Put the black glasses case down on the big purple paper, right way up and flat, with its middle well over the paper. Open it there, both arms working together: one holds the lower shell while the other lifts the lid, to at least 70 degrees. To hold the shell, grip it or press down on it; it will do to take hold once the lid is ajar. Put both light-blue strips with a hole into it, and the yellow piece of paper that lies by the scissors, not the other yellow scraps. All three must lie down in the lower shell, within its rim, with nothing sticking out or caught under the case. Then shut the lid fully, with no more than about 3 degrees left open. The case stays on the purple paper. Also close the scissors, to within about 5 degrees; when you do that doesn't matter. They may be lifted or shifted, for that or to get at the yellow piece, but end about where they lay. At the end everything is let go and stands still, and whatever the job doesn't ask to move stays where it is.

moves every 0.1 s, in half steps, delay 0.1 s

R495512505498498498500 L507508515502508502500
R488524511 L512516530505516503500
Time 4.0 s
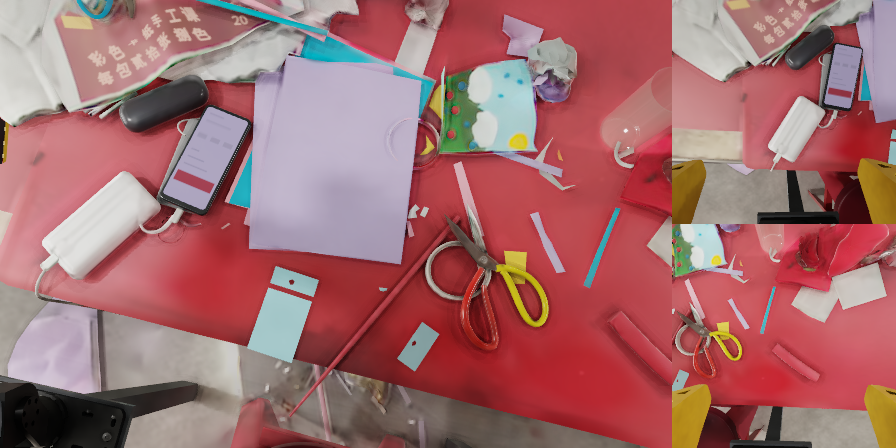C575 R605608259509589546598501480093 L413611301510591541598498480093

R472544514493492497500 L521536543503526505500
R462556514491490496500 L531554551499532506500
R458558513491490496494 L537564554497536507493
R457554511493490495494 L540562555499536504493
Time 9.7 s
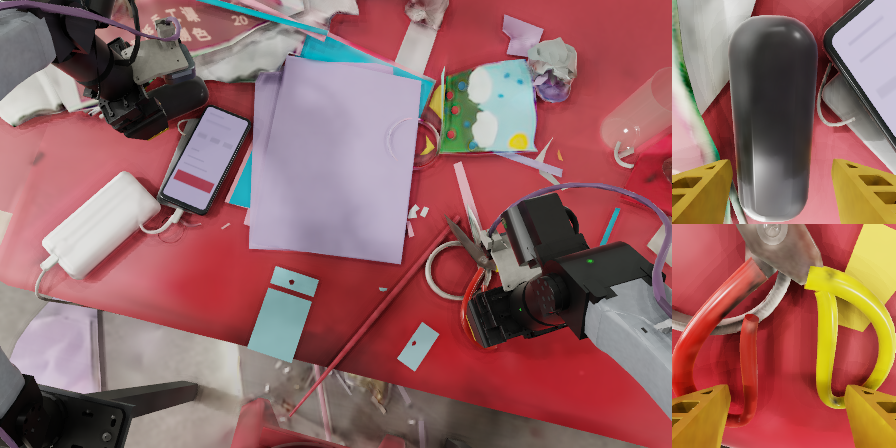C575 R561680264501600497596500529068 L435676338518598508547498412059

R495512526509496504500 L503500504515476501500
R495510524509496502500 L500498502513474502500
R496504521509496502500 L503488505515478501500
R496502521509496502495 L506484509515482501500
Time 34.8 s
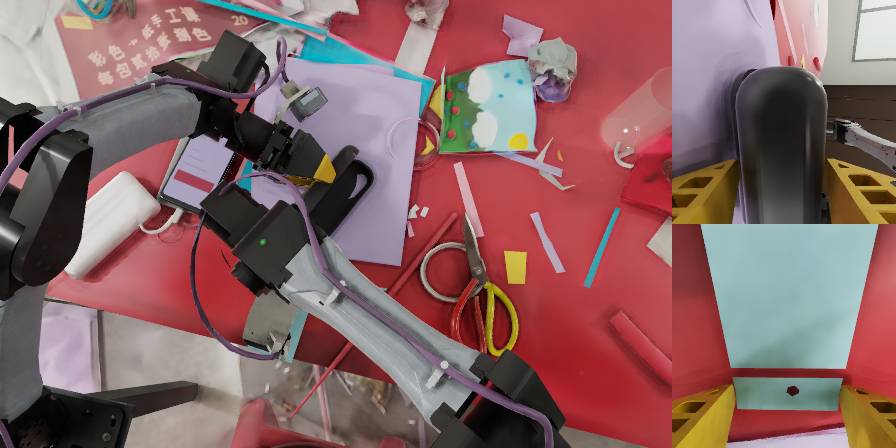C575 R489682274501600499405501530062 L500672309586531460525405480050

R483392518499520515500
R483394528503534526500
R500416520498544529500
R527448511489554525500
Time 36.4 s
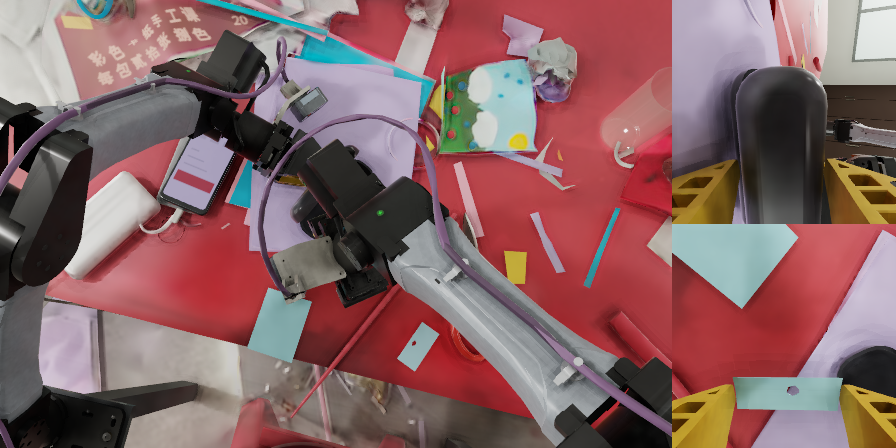C575 R503674280475597500464491593062 L500672309586531460525405480050

R488430553506560542500
R487428556508558541500
R487428558508558541500
R488426560509560543500
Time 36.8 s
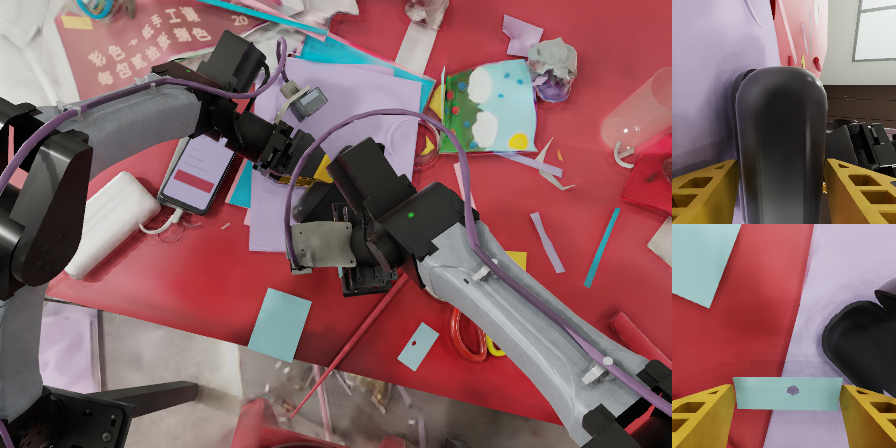C575 R506675284468595506492491599062 L500672309586531460525405480050

R486426562511560543500
R487424566511560543500
R487424568512558540500
R484422560513544536500
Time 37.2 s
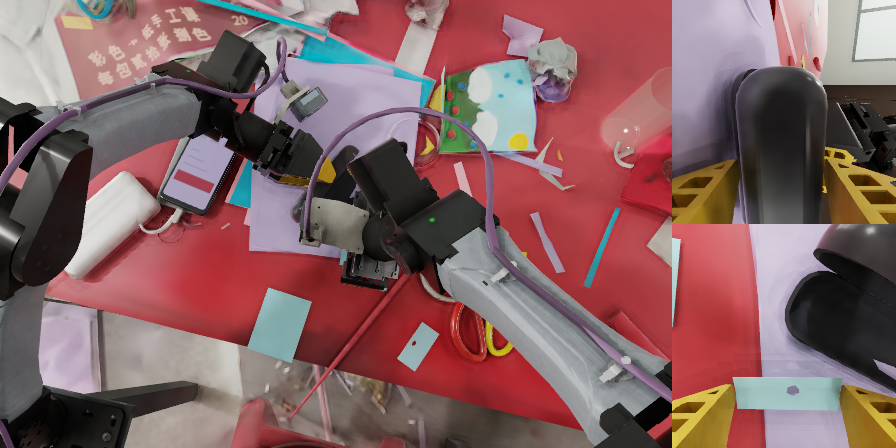C575 R508675288463592514520493598062 L500672309586531460525405480050

R485422558515540534500
R485420558517538533500
R489422557517538531500
R490420553518530527500
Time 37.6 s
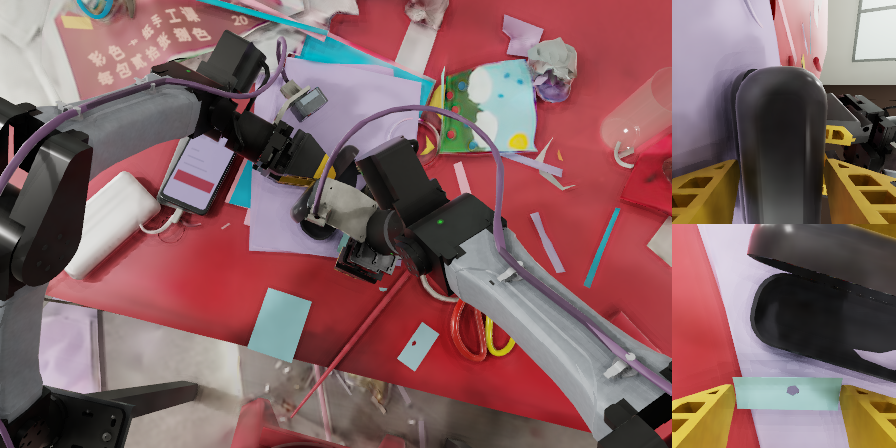C575 R508676291460590520538497592062 L500672309586531460525405480050

R491422555518532527500
R493424555518536527500
R495426554518534527500
R496426552519530525500
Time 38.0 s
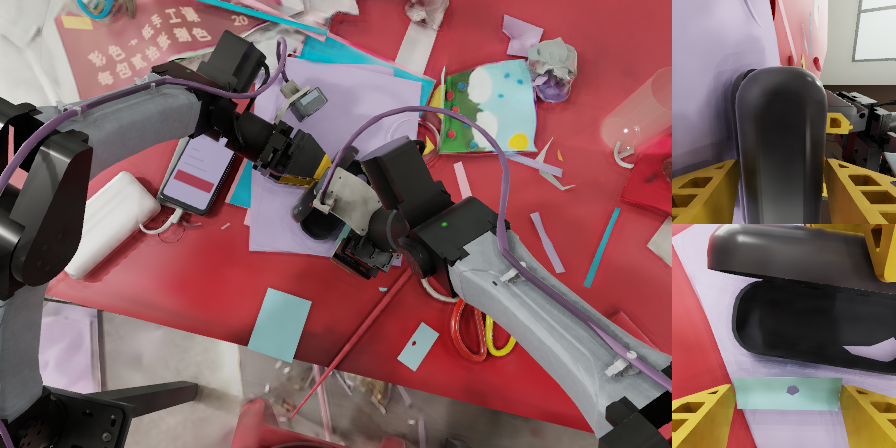C575 R508676293459588523550501586062 L500672309586531460525405480050

R494424552521526522500
R493422548520520520500
R491420547522516518500
R491420545522512516500
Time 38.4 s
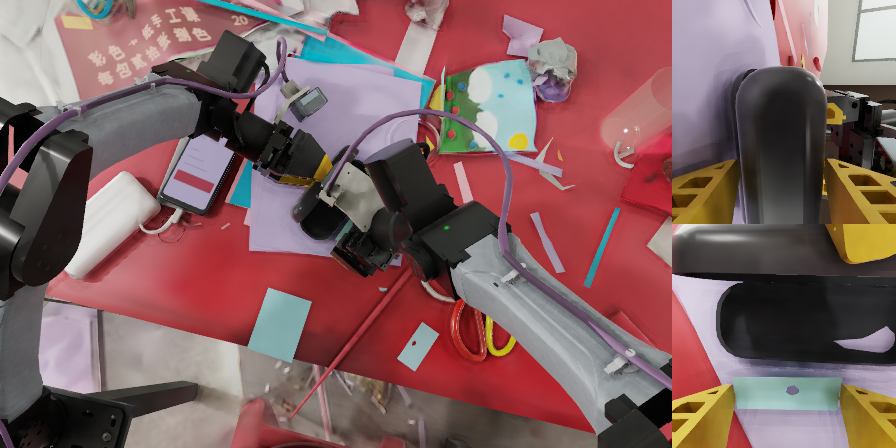C575 R509677294459587526558503581062 L500672309586531460525405480050

R492420542524510516500
R492420542524508516500
R492420540524508516500
R491428538521506514500
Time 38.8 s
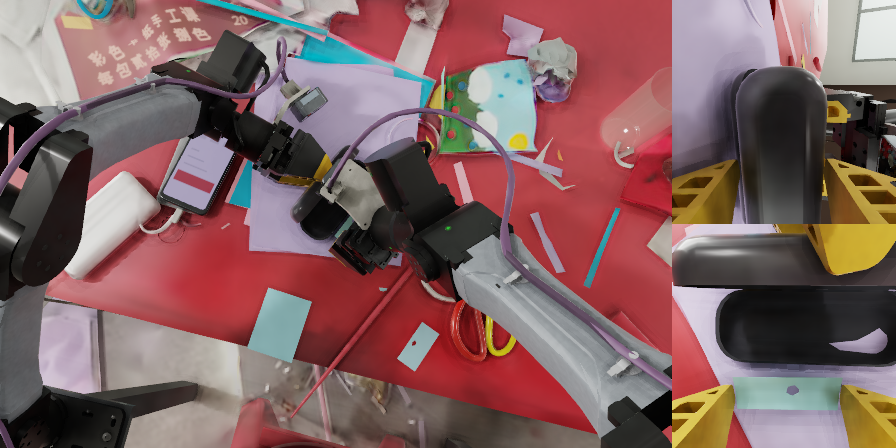C575 R509675295458586529560503580062 L500672309586531460525405480050

R493450528514504509500
R495478515507502505500
R496494509
R495496507
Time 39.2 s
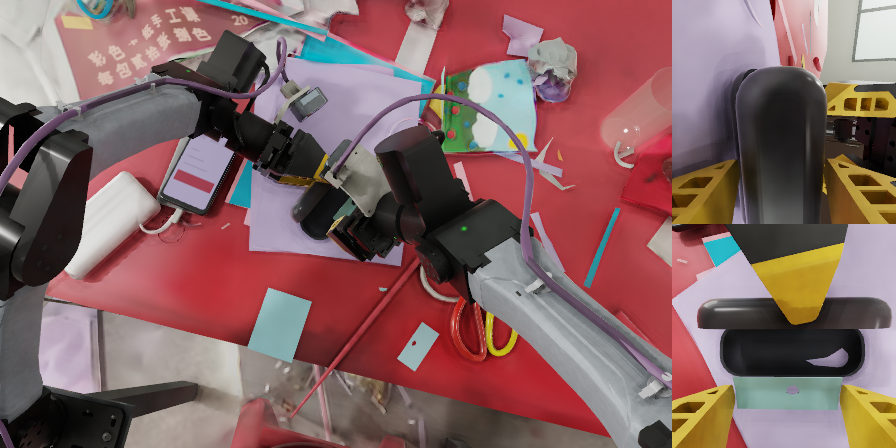C575 R508668299454582536562500579062 L500672309586531460525405480050

R497496505
R497498505
hold
hold
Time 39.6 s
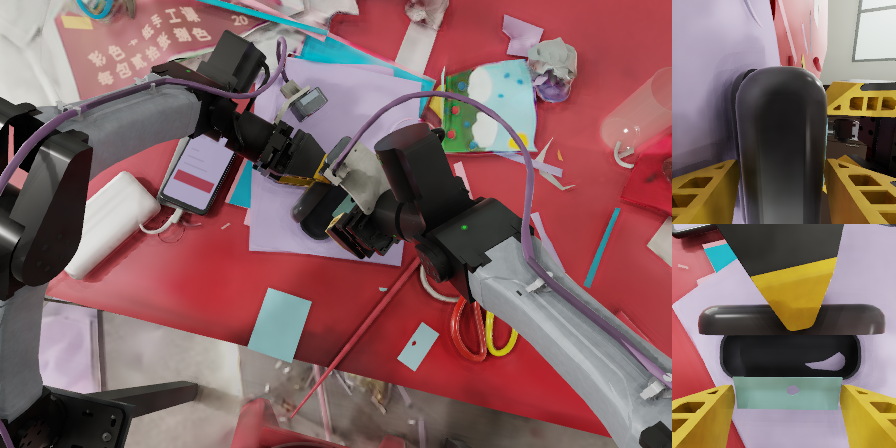C575 R508667300454581537562500579062 L500672309586531460525405480050

R500506500
R500508498
R502508498
R502508498
R502508498
R496512503
R491516508
R485524515
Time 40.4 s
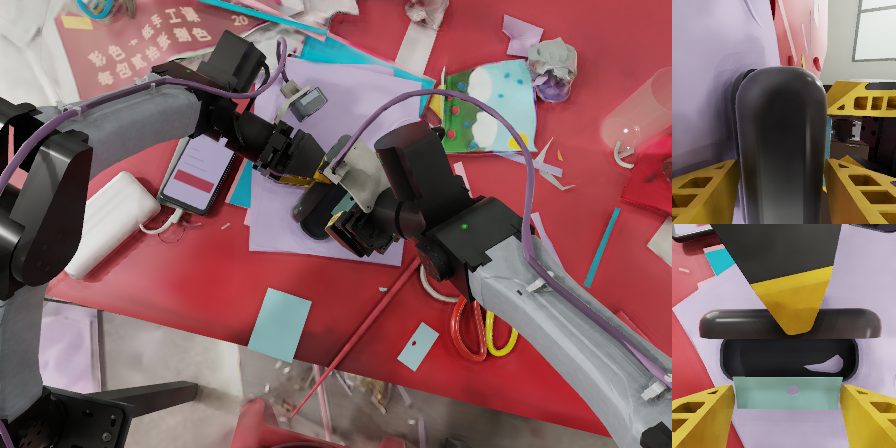C575 R507666300454580537562499579062 L500672309586531460525405480050

R481538516
R480546514498500498500
R480544510
R481538508
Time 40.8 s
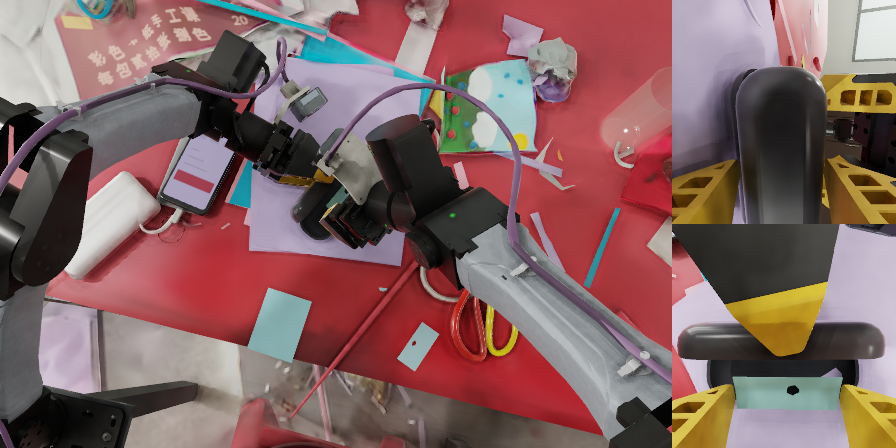C575 R506669303454581537562499578062 L500672309586531460525405480050

R484530509
R485528505
R488530500
R489530496
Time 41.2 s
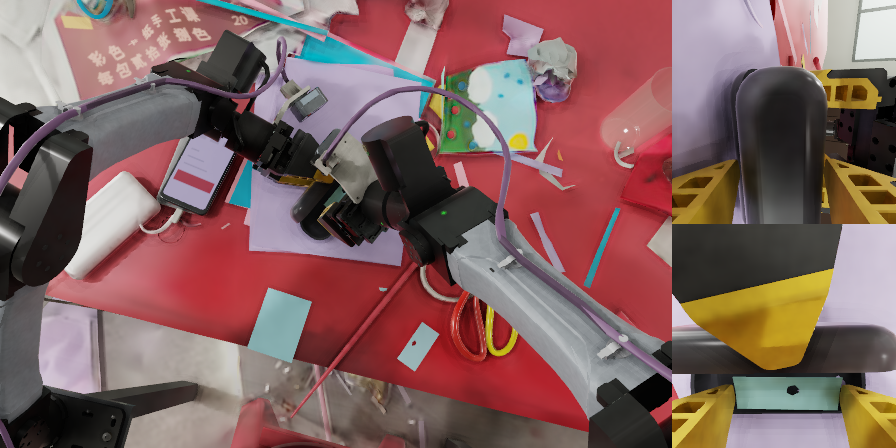C575 R505673305454581537562499578062 L500672309586531460525405480050

R491530494498500498500
R494530489
R495532487493500497500
R493530487493498497500
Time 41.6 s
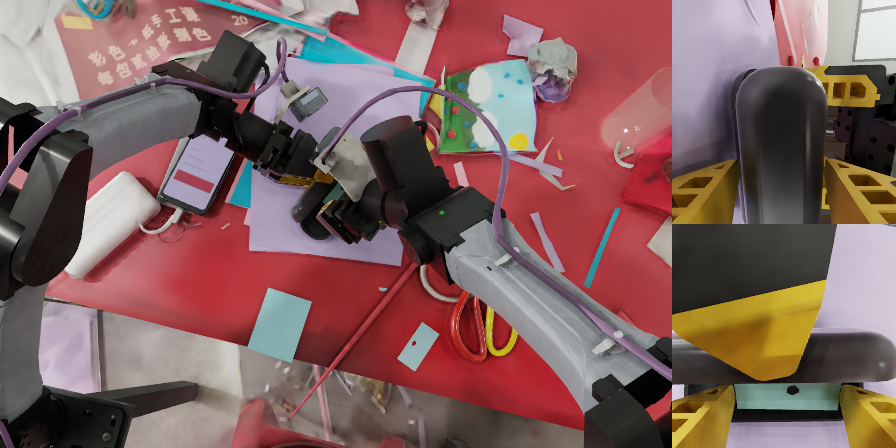C575 R505673306454580539563498578062 L500672309586531460525405480050

R493528487
R493526487496498499514
R493524487496498499513
R498526480493498495508
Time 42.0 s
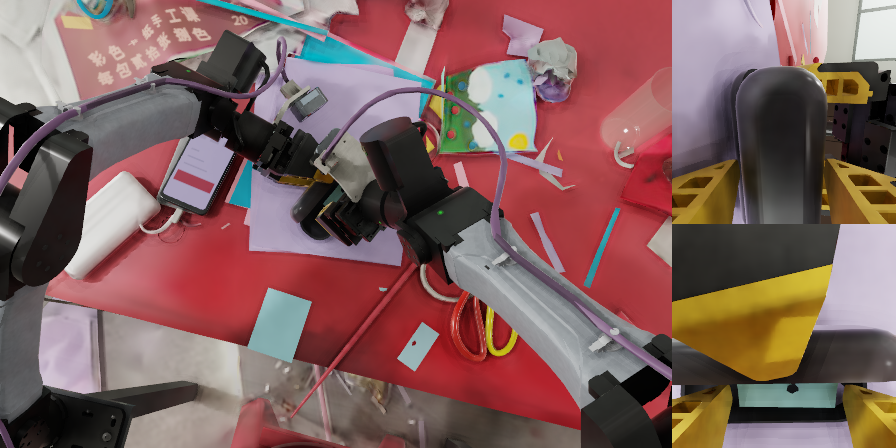C575 R505674306454580538563499578070 L500672309586531460525405480050

R505530473488498492500
R518508466485498489500
R531488459483500485500
R540456455484500483500
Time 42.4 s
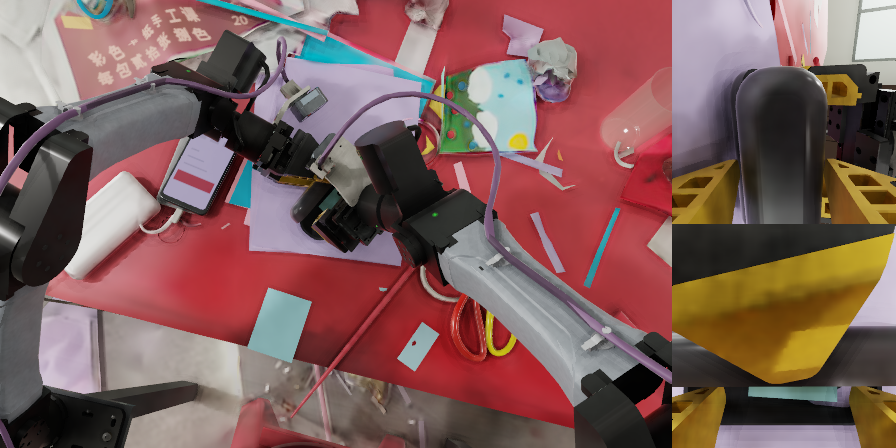C575 R505676304456582535562500578074 L500672309586531460525405480050

R543418459489500486500
R546412446491500484500
R547422431490498482500
R551444418487496478500
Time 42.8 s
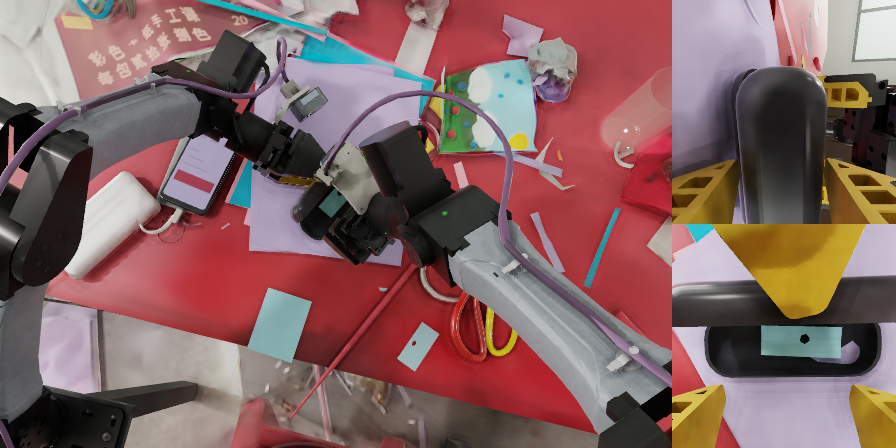C575 R509671298462587530563501577074 L500672309586531460525405480050

R552470404483496475500
R556488391478494472500
R559494388476494470500
R560490392478496470500
